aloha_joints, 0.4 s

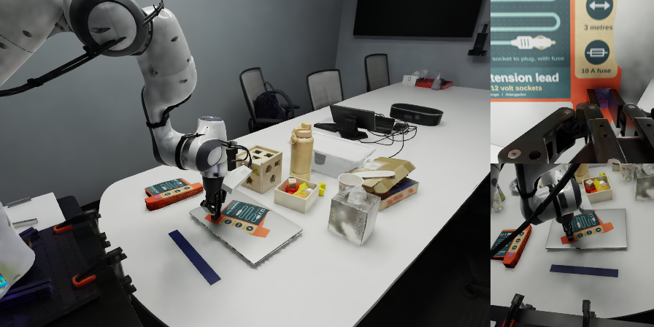R joints -17 51 15 -115 -35 161 -88, 555 29 41, -1 3 -100, -92 -39 -1, 18. Camera 123 -661 629, 57 69 -44, 77 -64 -2
[-0.298, 0.886, 0.263, -2.000, -0.604, 2.810, -1.543, 0.20]

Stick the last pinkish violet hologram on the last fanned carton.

[-0.275, 0.881, 0.241, -1.997, -0.615, 2.819, -1.529, 0.00]
